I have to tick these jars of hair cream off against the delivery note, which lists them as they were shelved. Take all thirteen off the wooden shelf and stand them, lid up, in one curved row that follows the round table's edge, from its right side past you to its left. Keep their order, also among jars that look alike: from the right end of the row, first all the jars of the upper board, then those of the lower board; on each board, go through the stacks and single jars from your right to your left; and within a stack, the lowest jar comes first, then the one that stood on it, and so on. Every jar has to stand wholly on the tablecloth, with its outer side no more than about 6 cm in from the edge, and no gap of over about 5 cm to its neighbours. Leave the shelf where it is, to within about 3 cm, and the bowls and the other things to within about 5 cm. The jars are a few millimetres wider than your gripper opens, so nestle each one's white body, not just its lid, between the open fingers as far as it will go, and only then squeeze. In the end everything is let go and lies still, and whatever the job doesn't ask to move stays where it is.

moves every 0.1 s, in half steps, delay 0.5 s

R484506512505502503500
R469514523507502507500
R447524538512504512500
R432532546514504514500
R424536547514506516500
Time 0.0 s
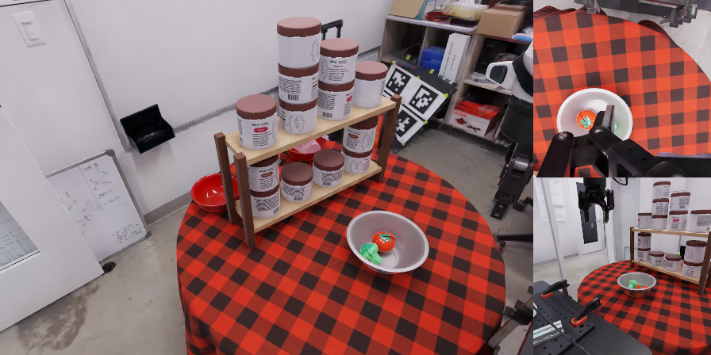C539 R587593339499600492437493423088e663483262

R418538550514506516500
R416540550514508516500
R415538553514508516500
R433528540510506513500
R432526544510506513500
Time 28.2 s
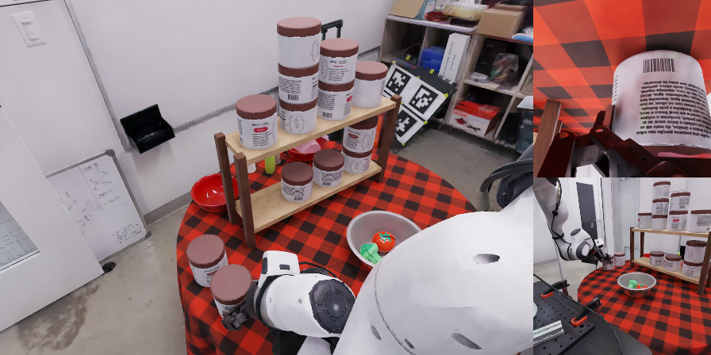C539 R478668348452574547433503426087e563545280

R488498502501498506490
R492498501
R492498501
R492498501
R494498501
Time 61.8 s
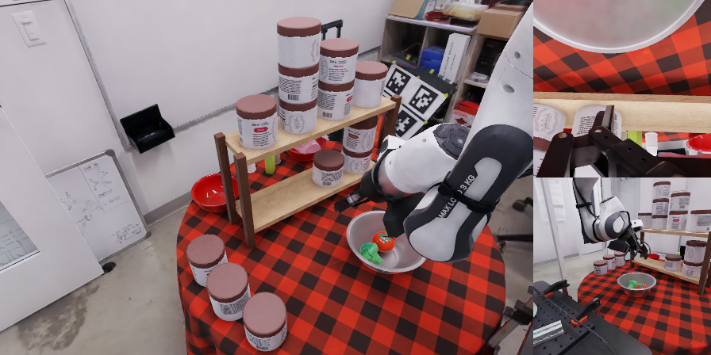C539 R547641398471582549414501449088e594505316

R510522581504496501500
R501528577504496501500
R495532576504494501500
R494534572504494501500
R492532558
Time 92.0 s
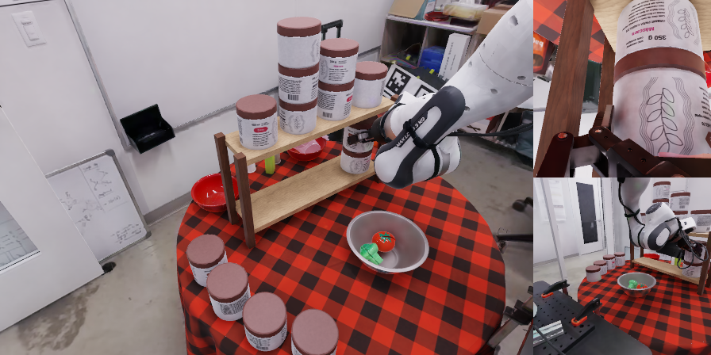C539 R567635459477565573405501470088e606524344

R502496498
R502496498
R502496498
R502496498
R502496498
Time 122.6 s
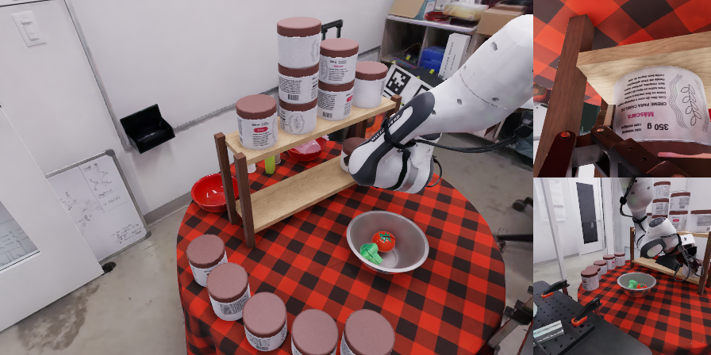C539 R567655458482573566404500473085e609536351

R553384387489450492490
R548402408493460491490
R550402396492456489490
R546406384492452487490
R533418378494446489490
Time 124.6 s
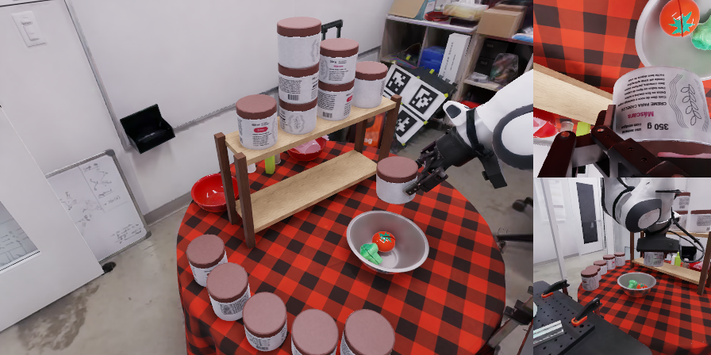C539 R579632399447583518466498406085e673505333

R487480437506464513490
R486480433506462515490
R487480435506464513490
R486478431506464515490e563540473
R486478429506464515490
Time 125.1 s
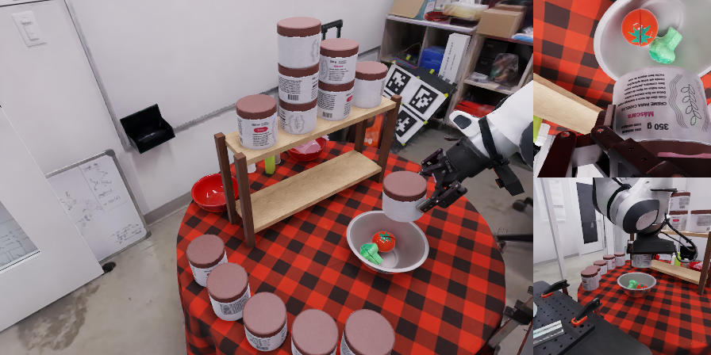C539 R579632384443582504489497401085e685509329

R486480427506464515490
R487480423506464515490
R489480421506464515490
R488480419504464516490
R489478449506474515490
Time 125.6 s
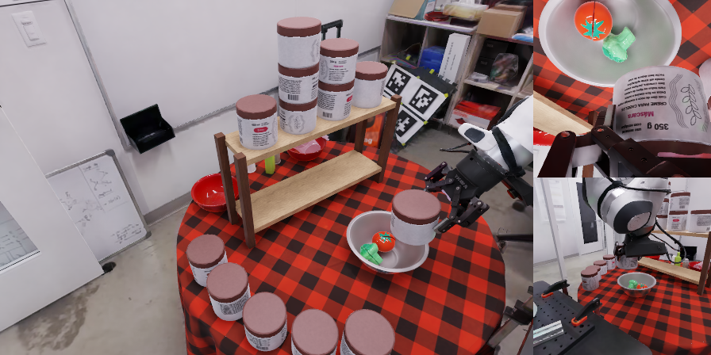C539 R580632368441580489512496401085e694513324

R487480449504474516490
R486484443504472516490
R486486429504468516490
R485486450504476514490
R483504454504480514490
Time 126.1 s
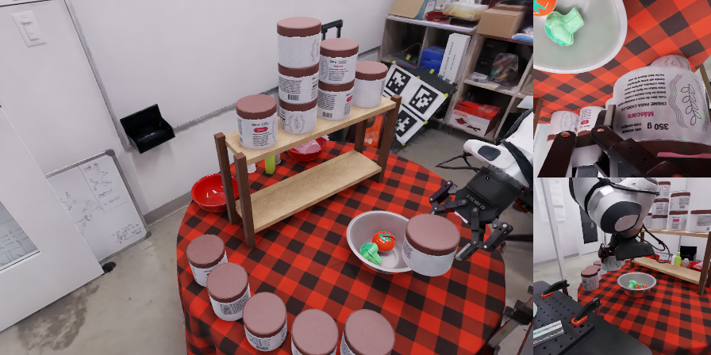C539 R580632350443578475535495406085e700516320

R484524458504480514490
R484538456504480514490e507550537
R475560467504484514490
R467574482504490512490
R463576497504494512490
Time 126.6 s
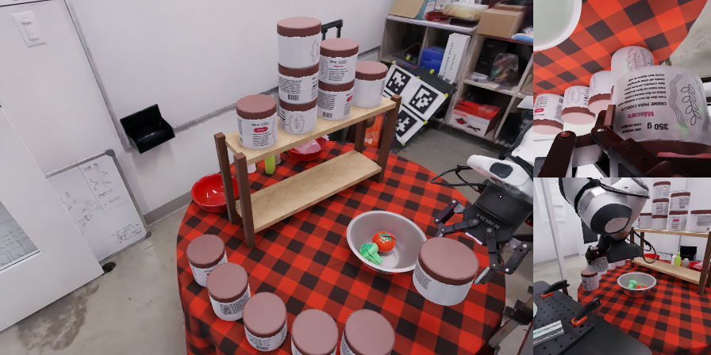C539 R580632337445576464550495413085e703520319

R461584510504496512490
R462590516505498509490
R462586519505500509490
R464584515505500509490
R464578515503500510490
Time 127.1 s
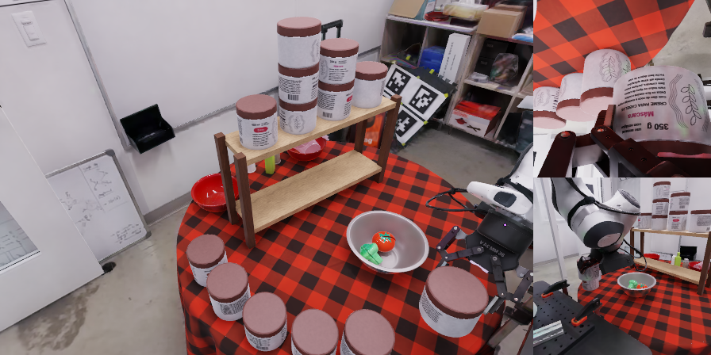C539 R581645327448574458558495419085e700525327

R465570513503502510490
R467560513503502510490
R469550510505502509490
R473540510505502509490
R475534510505502507490
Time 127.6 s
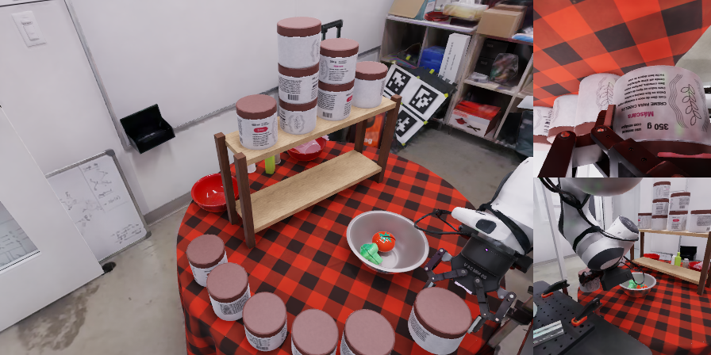C539 R579658328448574458559496419085e694533338

R477528509505500507490
R477526509505500507490
R477524507505500507490
R477526507505500507490
R479524505505500507490
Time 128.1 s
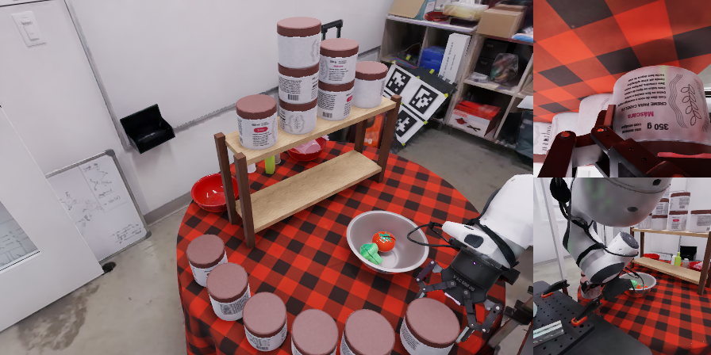C539 R577667328447574458559496419085e691540344

R479520505507500507490
R479514507507500507490
R481510507507500507490
R483508506505500505490
R483506506505500505490
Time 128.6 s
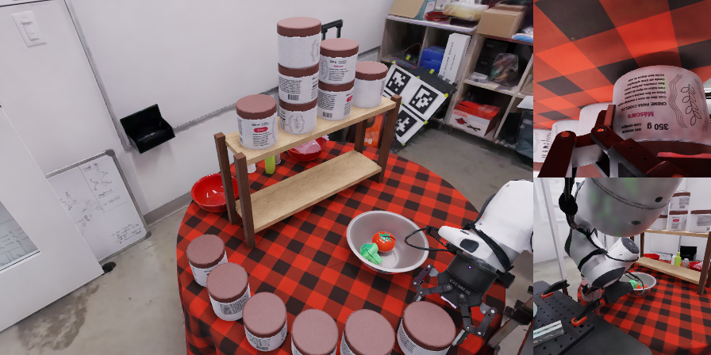C539 R577670328447574458559496419085e689543346

R482506505505500505490
R484506504505500505490
R488504502
R494504501
hold
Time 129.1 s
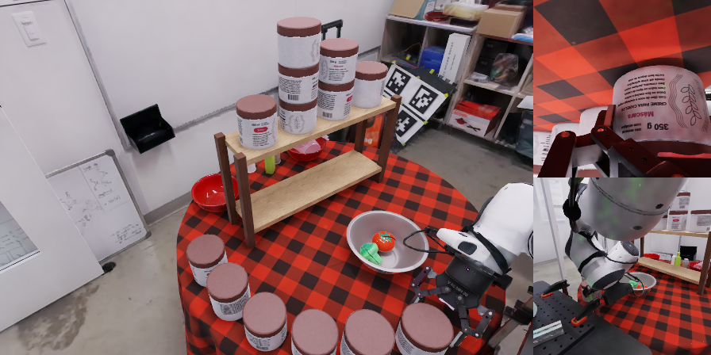C539 R576671328447574458559497419085e688544347

hold
hold
hold
hold
hold
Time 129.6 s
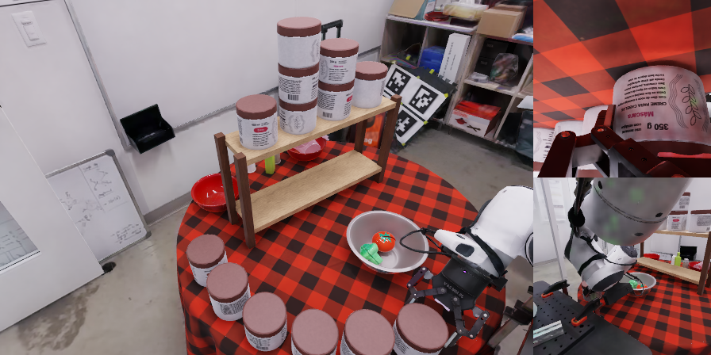C539 R574672329445573460559500419085e687546348

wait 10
R502496500500502500514
R502496500
R502496500
R504498499
R506502501
R507504503
R518494512
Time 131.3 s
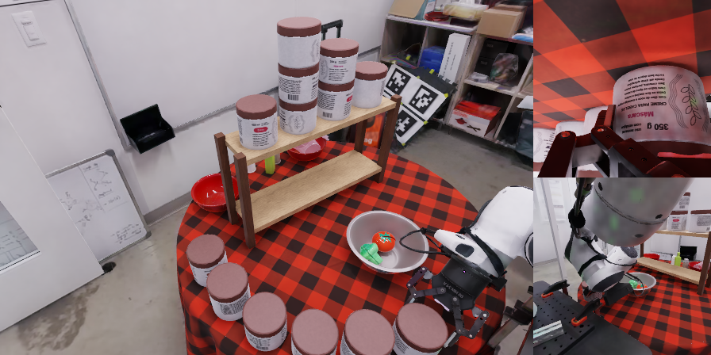C539 R574672329444573460559500419088e687546348

R529486520
R540452525
R544422524
R546386522
R545362516
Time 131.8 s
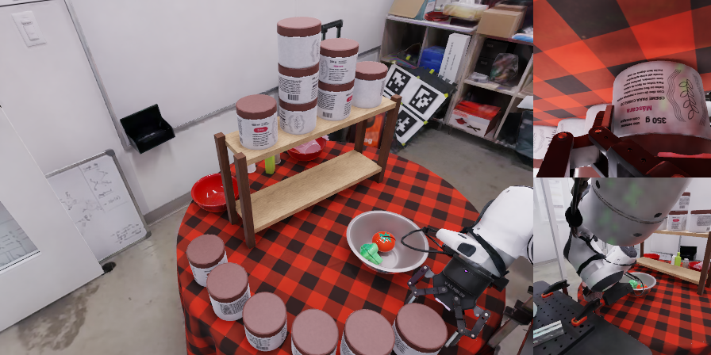C539 R574671329444573461558501418088e690545346

R523356521501502494500
R502358526505510489500
R467380535507522481500
R439400543509532475500
R419416552510538470500
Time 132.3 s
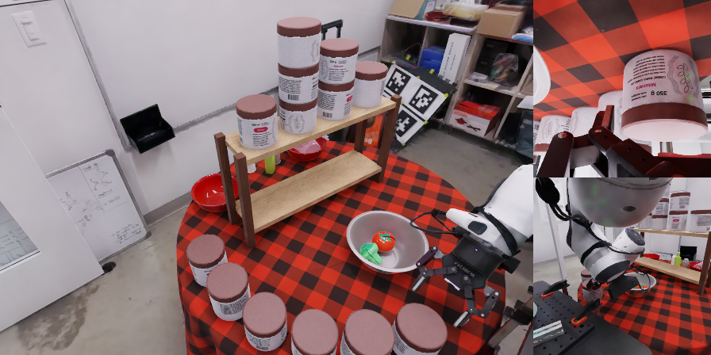C539 R579657336443573462556501417088e698537336

R410424561512542468500
R405428570511544466500
R406430580511548466500
R406428590511550466500
R405424596510552470500
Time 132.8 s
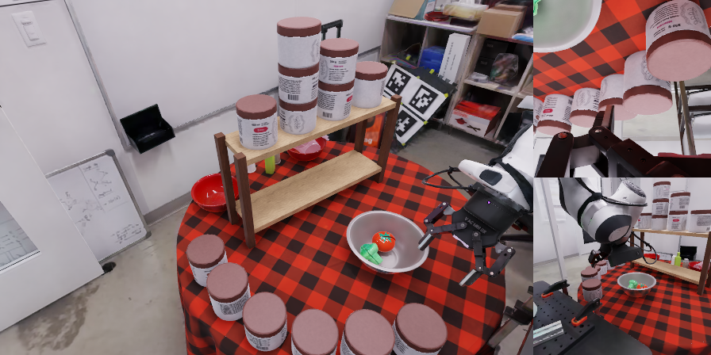C539 R573633343444578474543500410088e696518325

R403420597510554474500
R402418595509554477500
R404418590505556479500
R403416586503556481500
R403412583502556484500
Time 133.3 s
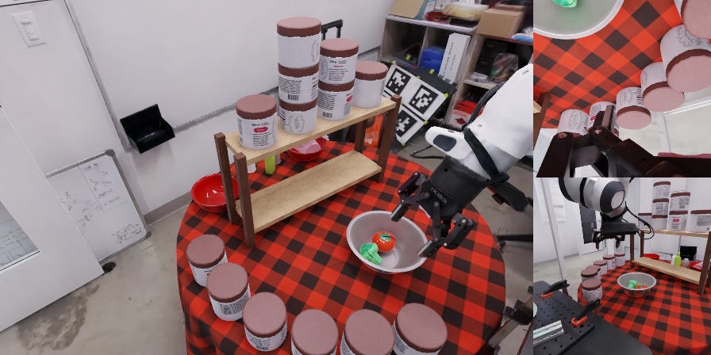C539 R557620351455589490516497401088e672498323

R402410579502556486500
R404410576501558490500
R405410574501558492500
R409410570499558496500
R410410563500558498500
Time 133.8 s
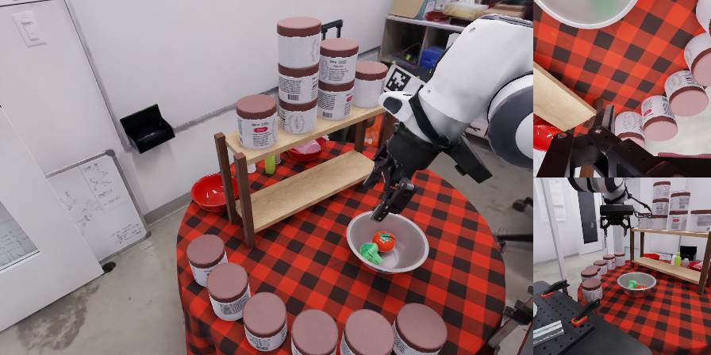C539 R542609363465594504482498402088e650487315

R414412561498558498500
R415418558496558499500
R415426558494558499500
R411434559492556501500
R414456561492548503500
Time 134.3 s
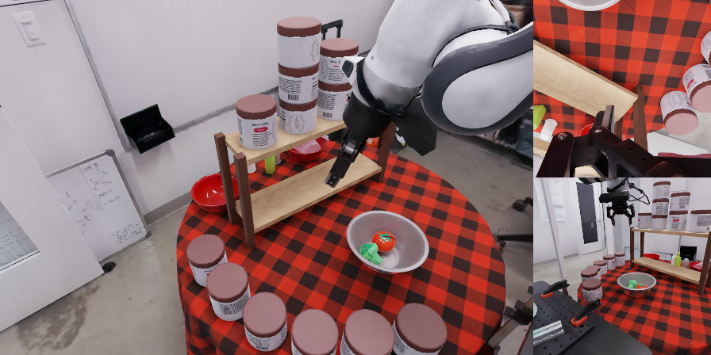C539 R527596374474595516449501414088e635484310

R420478560493540505500
R429496555493530505500
R442508545493522505500
R451518537495514505500e461538550
R458522532497508505500e465534539
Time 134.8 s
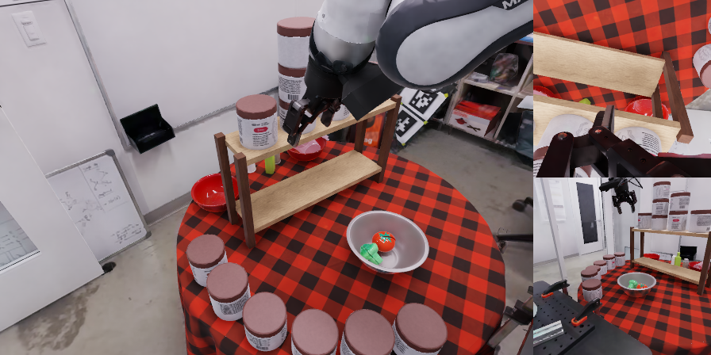C539 R515581384482594528422504438088e627487312

R463524527498504502500
R465522525499502504500
R465522523499502504500
R467524523499500506500
R467524523501500506500
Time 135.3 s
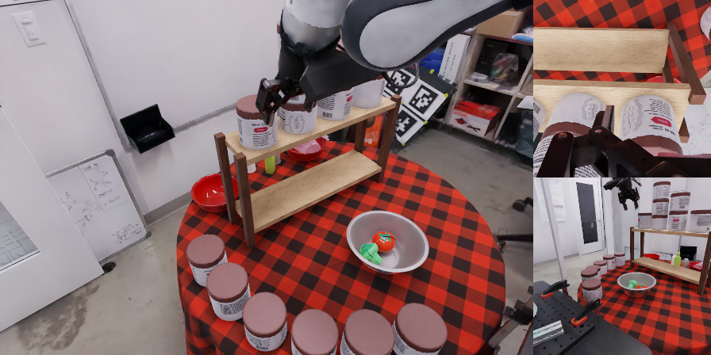C539 R508579392483593531414501449088e623491319

R467524521
R470522514
R471520510
R475518508
R477516507
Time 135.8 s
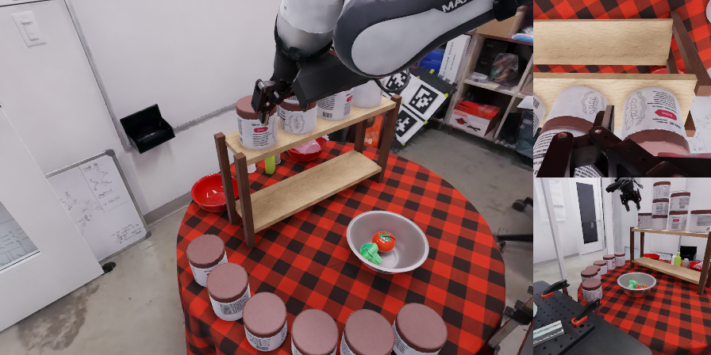C539 R506580395482592535413502451088e621493321

R477516505
R477516505
R479516505
R484512504
R492506503
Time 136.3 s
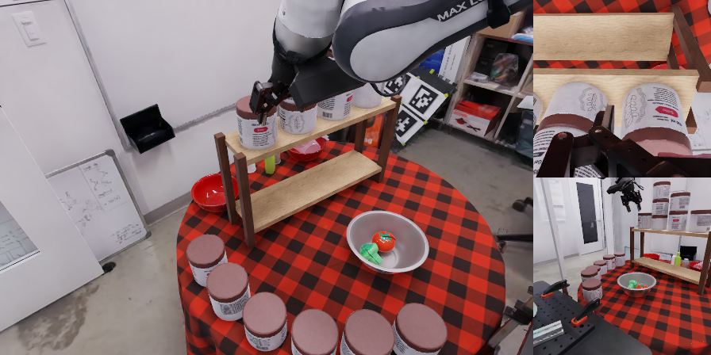C539 R505581396482592536413502451088e620494322

hold
R502496500
R506496497
R506496497
R508498497
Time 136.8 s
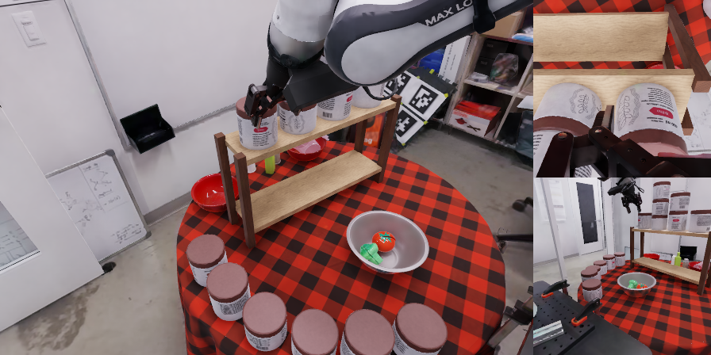C539 R502583397480592534413499451088e618495324

R508498497
R508498497
R508498497
R508498497
R506498497
R506498497
R504498497
R504500497
R504500497
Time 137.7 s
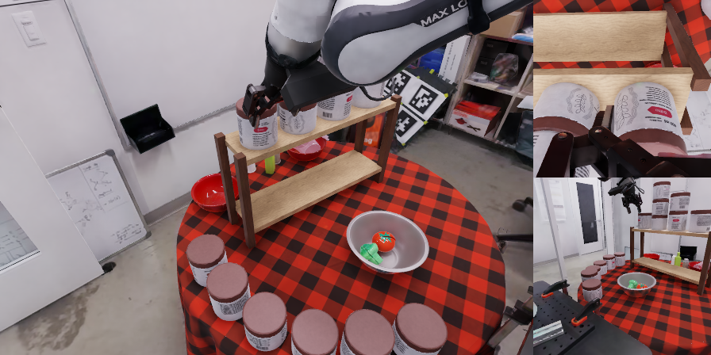C539 R501583397480592533413499451088e618496324

R503502495
R502502498
hold
hold
hold
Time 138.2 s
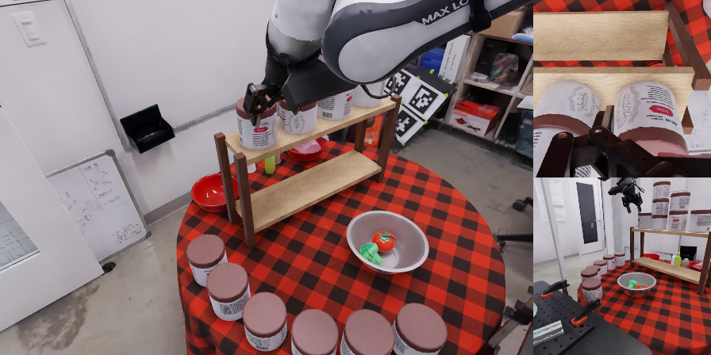C539 R502583397481592534413500450088e618496324

R495510509
R490522518
R483540535
R474554544
R466552545
R456546549
R450536549
R450530547
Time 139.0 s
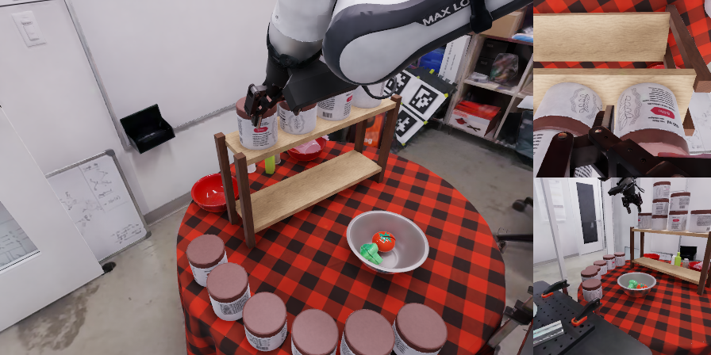C539 R503584398482592534413501451088e618496325

R454526545
R459520540
R463516538
R465512535
R467512535
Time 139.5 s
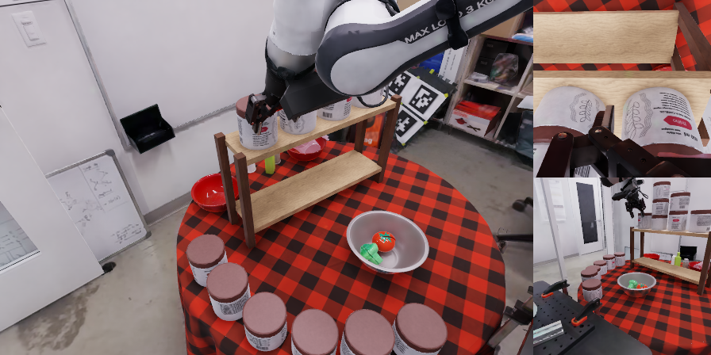C539 R501591403482593533413501451088e615501329

R469512535
R472514530
R475514526
R479514521
R482514519
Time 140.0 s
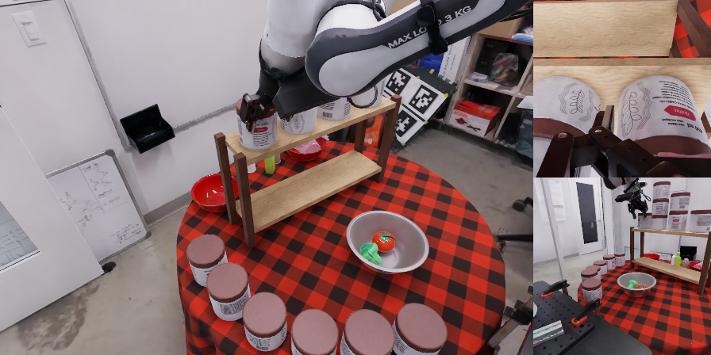C539 R498592408481592533413500451088e613505332

R482512517
R484512516
R484512514
R488508512
R493504507
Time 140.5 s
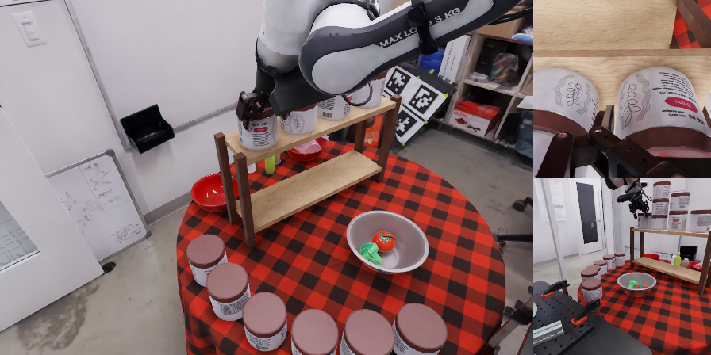C539 R497592409481592533413499451088e612507334

R496500503
R500496500
R504496497
R504496497
R504496497
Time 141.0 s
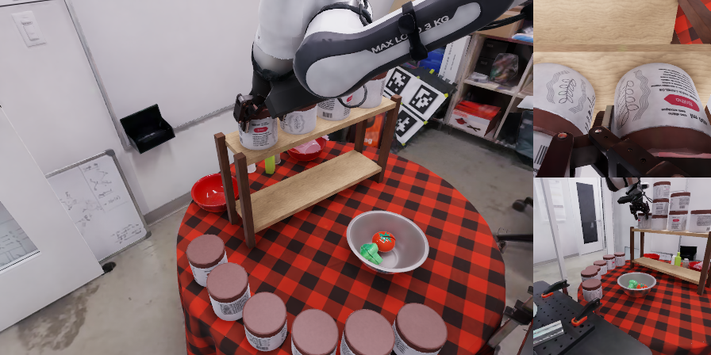C539 R494594411481592533413500450088e610509335

R503496495
R504496497
R503496495
R503496495
R504496497
R503496495
R503498495
R503500495
R503502495
R503504495
R503504495
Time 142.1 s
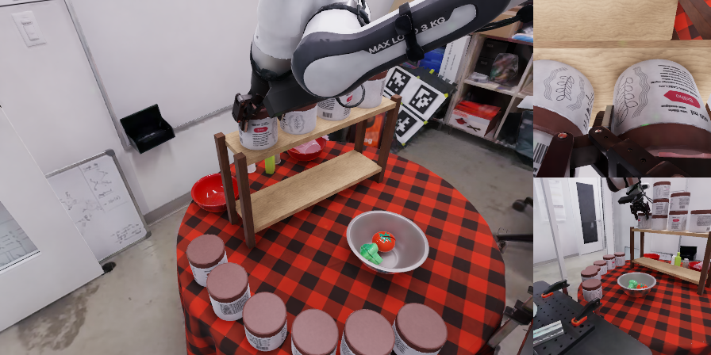C539 R494593412481592534413500451088e610509335

R504502497
hold
hold
hold
hold
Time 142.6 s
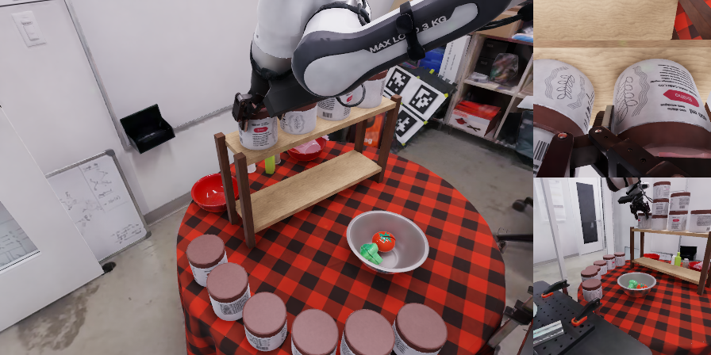C539 R494593411481592534413500450088e610509335

hold
R500500502500502500460
R500500502500502500460
R498500502500502500460
R498500502500502500460
R500482500500500500460
R500464498
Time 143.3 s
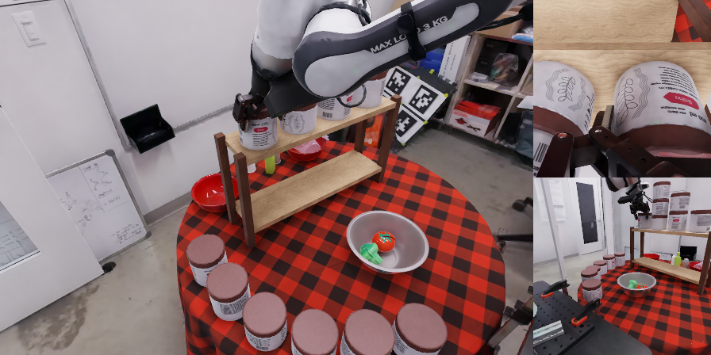C539 R495593411481592534413500450085e610509335

R511458480500496500490
R521452461500490502490
R533454437500484502490
R543460421500478502490
R550464412503474504490
R539470434503478504490
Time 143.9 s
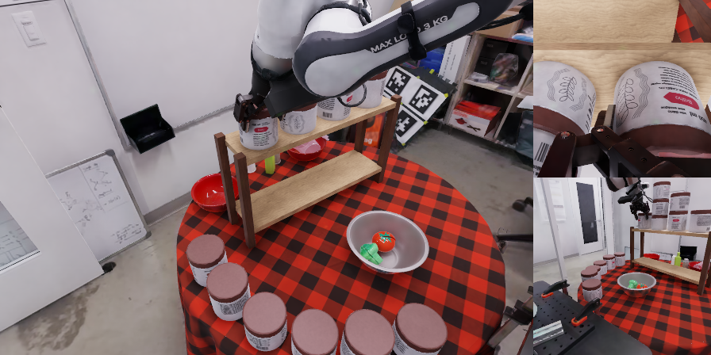C539 R495593411482592534413501451085e611507334

R541472436505478503490
R543472431505476503490
R544470423505472505490
R536468438505476505490
R542474441505470505490e535446420
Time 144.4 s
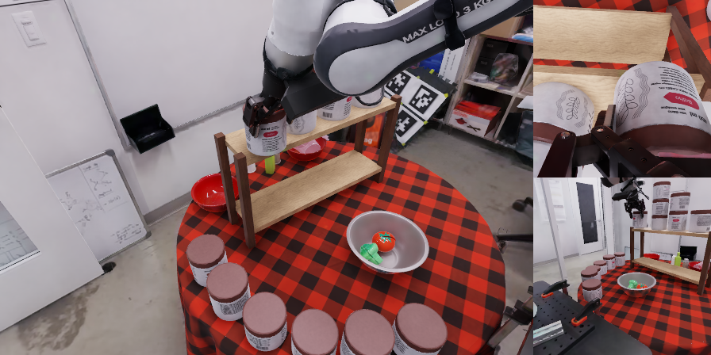C539 R503591397479593530419500442085e619499328

R546480443507462505490e535448416
R542480452507464507490
R547486463509458507490
R549494473509452507490
R548500481509446507490
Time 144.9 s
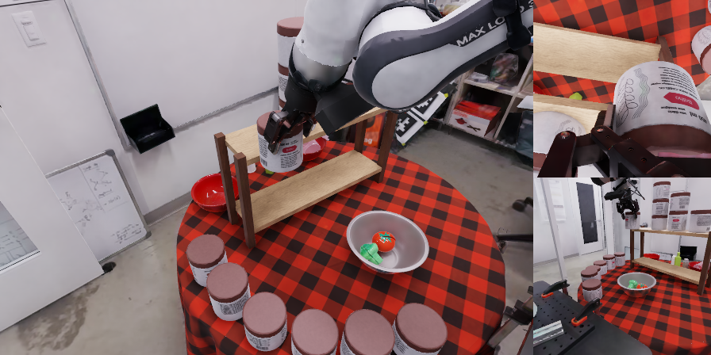C539 R510592386476594525426499432085e625492321

R547506487509444509490
R543506490509442509490
R539506488510442511490
R535506489508442513490
R528504486504442516490
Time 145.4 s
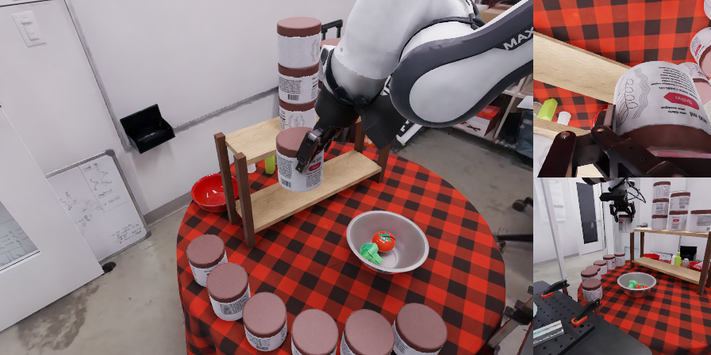C539 R521597376470594516447498416085e632486313

R528504486503440518490
R529502488503440520490
R508488497503456520490e575528544
R510488497503458520490
R516488496503454518490
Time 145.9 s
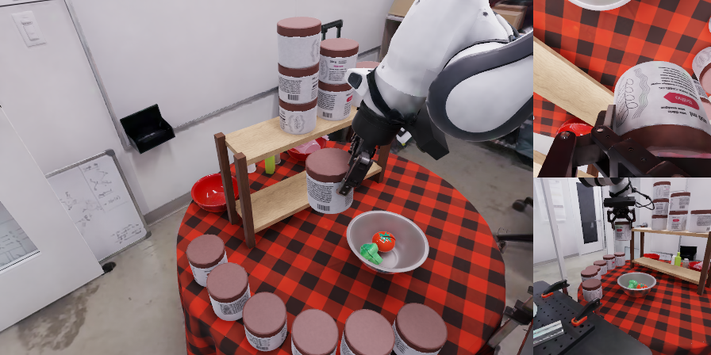C539 R538607370470595505481499402085e642486314

R510484499505460518490
R520488497502460516490
R528490496503458518490
R526488498505460518490
R532490497503460518490
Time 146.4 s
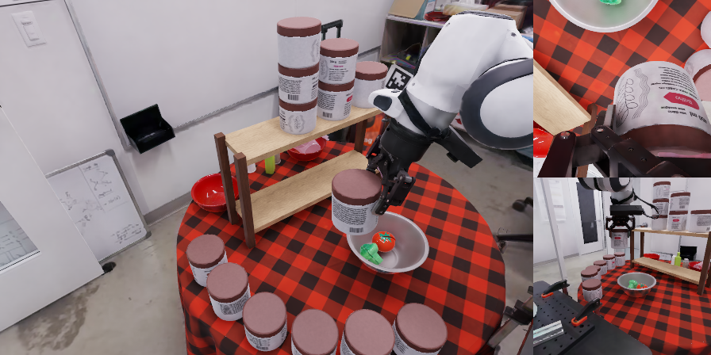C539 R548614365468595495506497400085e652489319

R536492497503460518490
R540494496503460518490
R544494496505460518490
R546496496505462518490
R548496495505462518490
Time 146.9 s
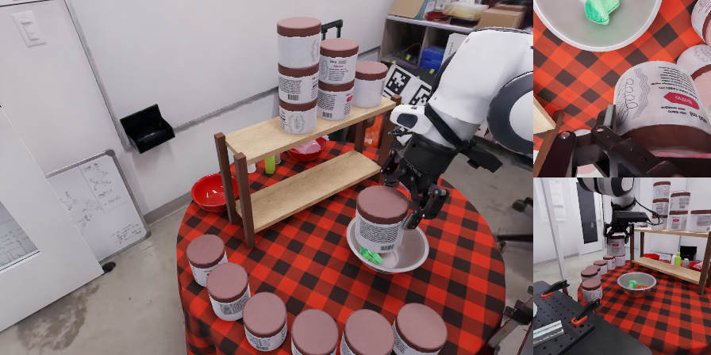C539 R560620360469594486529496404085e663492322

R527488504505470518490
R529490506505472518490
R533494505506470517490
R545500504506468515490
R533496507506474515490
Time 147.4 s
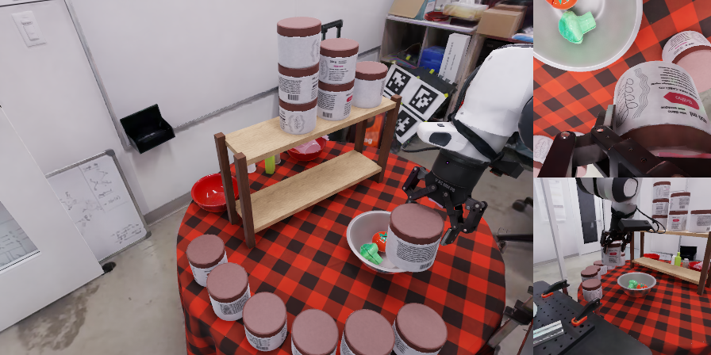C539 R575627354473594478550494413085e674496321

R534502509505474518490
R537508507506472517490
R545516506506470515490
R528508510506476515490
R520522511504476516490
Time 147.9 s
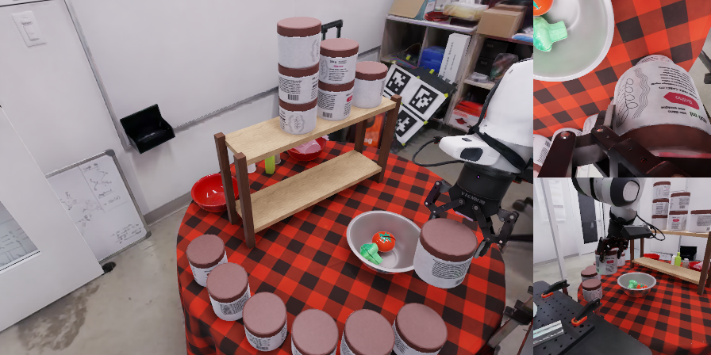C539 R588631349476593472564493423085e682499318

R510538513506474515490
R510550513506474513490
R492564515506476513490
R473574520506478515490
R460572528506482515490
